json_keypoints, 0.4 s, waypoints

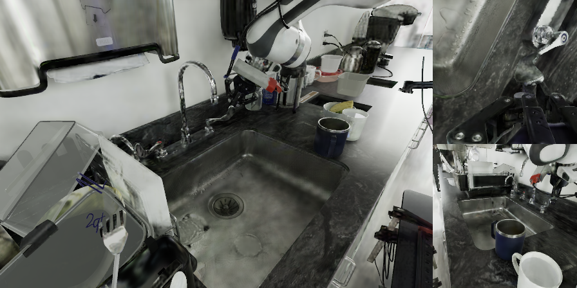R 753 -134 102, 44 20 -88, 81 35 48, 12. Camera 310 518 441, 53 -66 -53, -80 -60 -4
{"arm": {"points": [700.9, -157.6, 207.0, 740.4, -139.6, 94.1, 765.9, -128.4, 109.2]}}

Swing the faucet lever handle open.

{"arm": {"points": [676.2, -131.7, 204.6, 716.5, -115.0, 91.3, 745.8, -102.9, 109.4]}}
